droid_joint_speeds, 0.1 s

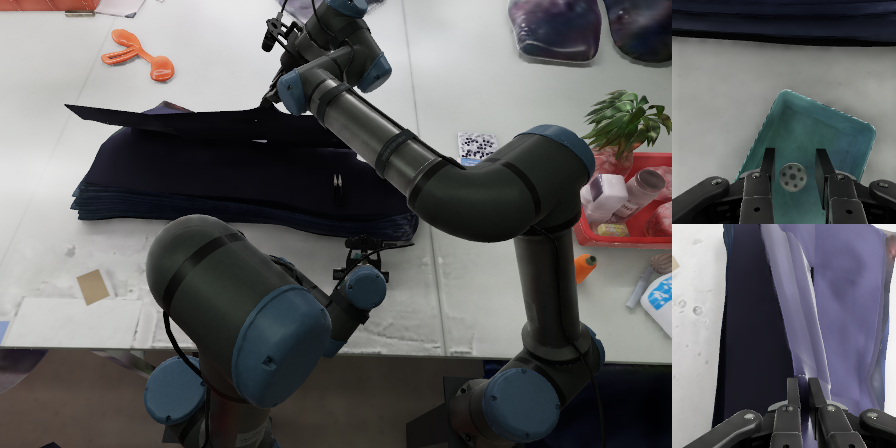R joints -50 -126 -61 -59 120 -39, 637 215 313, -4 61 -79, 99 -8 -10, 9. L joints -129 -109 -141 4 108 -36, 330 -27 25, 50 0 -87, -1 -100 0, 29. Camera -110 28 1009, 51 1 -86, 4 -100 1

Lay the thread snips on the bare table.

[0.00, 0.00, 0.00, 0.00, 0.00, 0.00, 1.00, -0.05, 0.46, 0.02, -0.52, 0.02, -0.05, 0.67]
